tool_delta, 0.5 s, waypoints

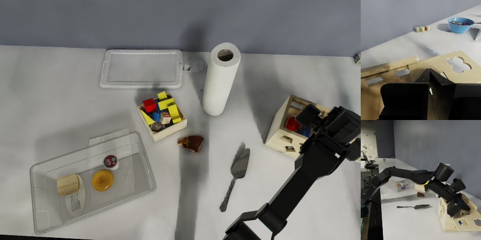R 465 636 309, 62 49 61, 70 1 -71, 0. Camera 779, 0 89 45, 100 0 0

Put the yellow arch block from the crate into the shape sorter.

R519490484499507500500
